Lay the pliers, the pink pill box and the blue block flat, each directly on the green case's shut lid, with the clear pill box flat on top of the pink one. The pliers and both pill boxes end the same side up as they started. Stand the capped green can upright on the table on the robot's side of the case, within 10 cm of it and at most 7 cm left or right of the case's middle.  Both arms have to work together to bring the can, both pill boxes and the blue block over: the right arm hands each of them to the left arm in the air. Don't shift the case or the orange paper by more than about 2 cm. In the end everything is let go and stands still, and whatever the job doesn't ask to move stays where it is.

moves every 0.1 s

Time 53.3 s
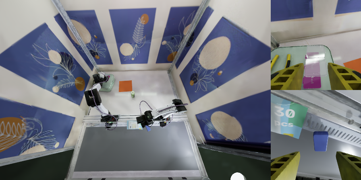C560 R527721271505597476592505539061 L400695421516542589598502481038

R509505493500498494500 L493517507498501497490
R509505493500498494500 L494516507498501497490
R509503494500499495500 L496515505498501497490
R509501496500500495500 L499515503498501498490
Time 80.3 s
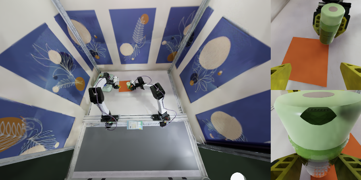C560 R475713388406533502502499600050 L450701392577561521523504403081

R493496494497496501490 L549501479493524496500
R496497496497497501490 L534500480493516496500
R498496498498497501490 L530497483493509496500
R498496498498497501490 L527495486493504496500
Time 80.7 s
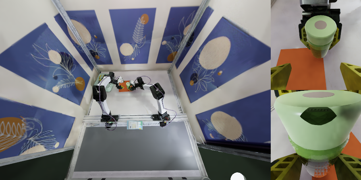C560 R473714387406533501501499600050 L462703389579561505504504400081

R498495498498497501490 L528494489493502496500
R498496498498497502490 L526494490494501497500
R499497496498498502490 L522495491494500497500
R500499496 L517495492494499497500
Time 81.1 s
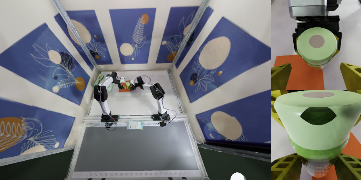C560 R473713387405533499499501600050 L470703388580560503502503400081

R500499498 L515494493494499498500
L514494492495499498500
L513494492495500498500
L512494492496500498500
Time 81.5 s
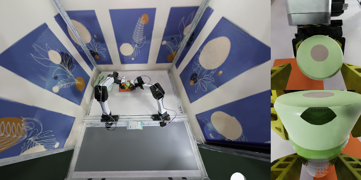C560 R473712387405532498498502600050 L473703388580560503502501400081

L512494492496500499500
L510494492496500499500
L507495491496500499500
L504495491496500499500
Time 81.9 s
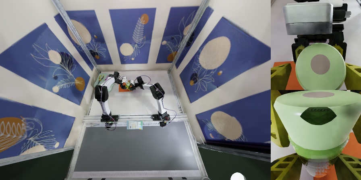C560 R473712387405532498498502600050 L476703389581559503502501400081

L502495491496500499500
L502495491496500499500
R501502500 L502495491496500500500
R501502499 L502495491496500500500
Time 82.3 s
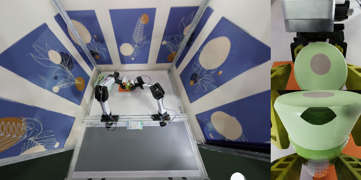C560 R473712387405531498498501600050 L476703389581559503503501400081

R501502499 L502494492
R501502499 L501494493
L500495495
L500496496
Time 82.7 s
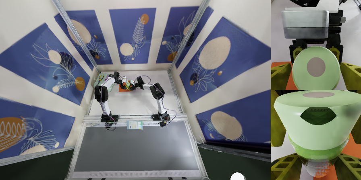C560 R473712387405531498498501600050 L476702387581559502503499400081

L500499498
hold
hold
hold
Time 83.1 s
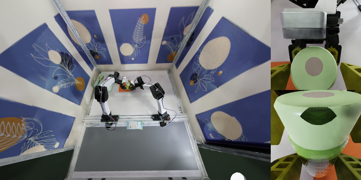C560 R473713387405532498498502600050 L476702387580559501503498400081

hold
L500500501501501499460
L500500501501501499460
L500500501501501499460
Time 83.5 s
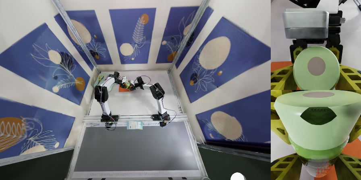C560 R473712386405531497498502600050 L476702387580559501503498400050

R500500502 L501500499500501499460
R501500502 L501500500500501499460
R500500502 L501500500500501499460
R500500502
R500500502
R500500502
R501500502
R501500502
R500500502
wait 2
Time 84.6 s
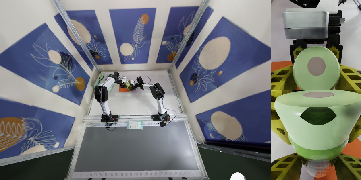C560 R473712386405531497498502600050 L476702387580559502503499400050

R501500501500500499536
R501500501500500499536
R500500500500500499530
R500499498 L499502503
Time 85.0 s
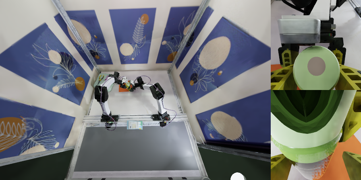C560 R473713387405532500500501600084 L477701386582557499501498400050

R500499497 L498503504500498502490
R500499498 L498504504500498502490
R500498498 L498504504500498502490
R500498498 L498504504500498502490
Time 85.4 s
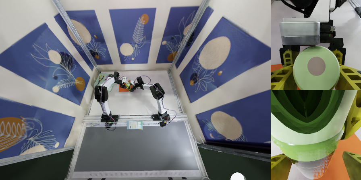C560 R473714387406533499500502600084 L477701386582557499501498400050

R499497499 L498504504500498502490
R505496499 L491503503500498502490
R511496499 L483503502
R520495499 L470502500501497502490
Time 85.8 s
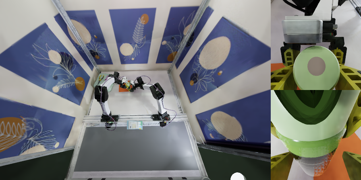C560 R474714387406533499499501600084 L475701386582558500502498400050

R530495498 L460502497501495501490
R538495497 L454503492500492501490
R539492494 L454503484499490501490
R535490493501497502500 L457498478501489500490
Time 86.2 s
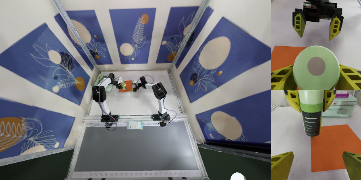C560 R483715389406534500501502600084 L463705387581559506511494401050

R532491491500496503500 L459490479504487500490
R526493490500496502500 L459488482506485501490
R522495489499496502500 L459490485507484501490
R514495488499497502500 L458494487505483501490
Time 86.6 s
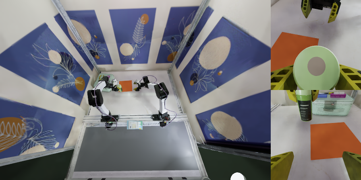C560 R492714389406533500500501600084 L448705380578559520528494404050

R509494488499497502500 L458496487504483501490
R505493489499497502500 L458498487504482501490
R504492491499498502500 L458498486504482502490
R504492492 L458497486504482502490
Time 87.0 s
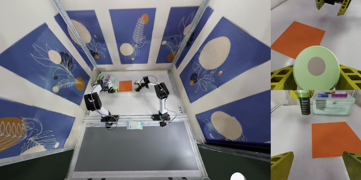C560 R493714388406533499499501600084 L434706376573559535546495412050

R504492492 L458497487504483502490
R503493494 L458498488503483502490
R502496496 L459500488503483502490
R501500498 L459500489503483502490
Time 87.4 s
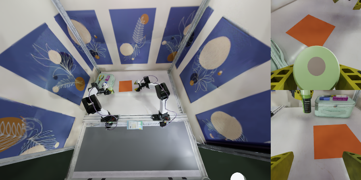C560 R493712387405531498498501600084 L420706373565559548563495422050

R501503499 L459500490503483502490
R501502500 L458499492503482502490
L458499493502482502490
L458499495502482503490
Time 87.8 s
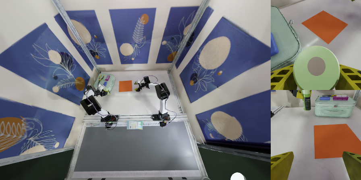C560 R494712386405531498498501600084 L408707372556559558575495434050

L457499497502482503490
L457501498502482503490
L457504499502482502490
L470504499501487502490
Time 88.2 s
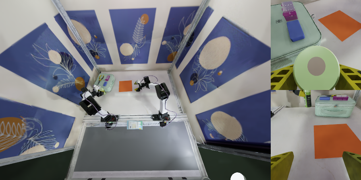C560 R494712386405531497498501600084 L393707372542559569587497450050

L475512499500486501490
L478518499500486501490
L477521498500485501490
L480514499501488502490
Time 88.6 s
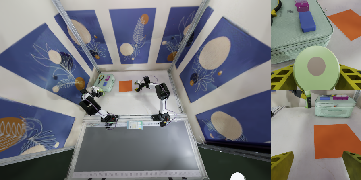C560 R494712386405531497498501600084 L387711372534559573592496461050

L484512501501490503490
L489512501502491503490
L491515500501492502490
L492514499501492502490
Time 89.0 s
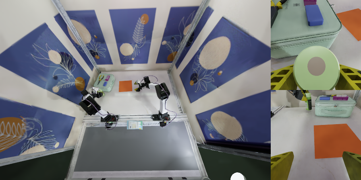C560 R494712386405531497498501600084 L386714372529559575594495467050

L491511501501493503490
L492510500502493503490
L492510500501494503490
L493510500501494503490
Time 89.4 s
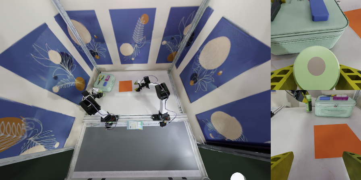C560 R494712386405531497498501600084 L384718372525559577596495473050

L494507500501495503490
L495505499502496503490
L495503499502498503490
L496502499501498503490
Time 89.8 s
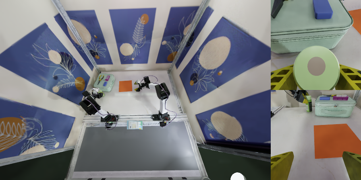C560 R494712386405531497498501600084 L383719372523559577597495475050

L497502499501498503490
L497501499501499503490
L497501499501499503490
L498499499
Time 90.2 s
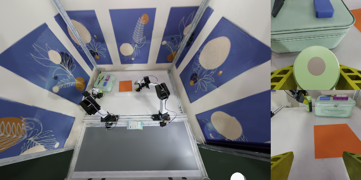C560 R494712386405531497498501600084 L383719372522559578597497476050

hold
hold
hold
hold
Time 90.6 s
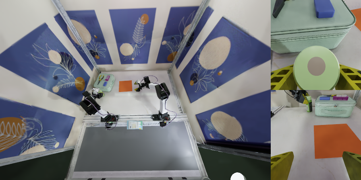C560 R494712386405531497498501600084 L383719372521559578597498476050

L500499499500500500533
L500499499500500500533
L500499499500500500528
hold
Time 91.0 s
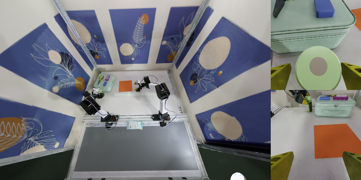C560 R494712386405531497498501600084 L383719372521559578597498476081

hold
hold
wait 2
L500495496
L499490492499499500500
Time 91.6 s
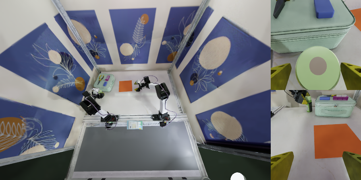C560 R494712386405531497498501600084 L383719372520559578597498476081

L497482486500498500500
L496475482500497500500
L496472480
L497471480500498498500
